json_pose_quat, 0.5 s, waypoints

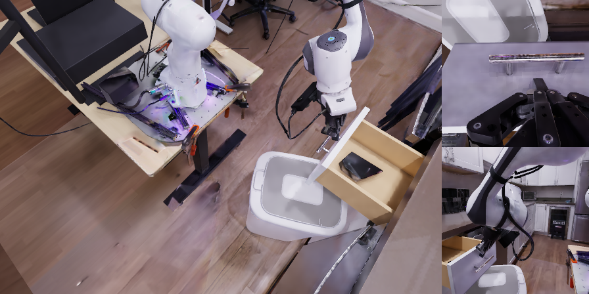R 545 154 -81, 45 1 -89, 0 100 1, 0. Camera 516 -398 626, -30 34 -89, 75 66 0
{"arm": {"position": [0.545, 0.154, -0.081], "rotation": [0.230, 0.002, 0.973, 0.005], "gripper": 0.000}}

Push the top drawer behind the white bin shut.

{"arm": {"position": [0.638, 0.154, -0.085], "rotation": [0.244, 0.001, 0.970, -0.001]}}
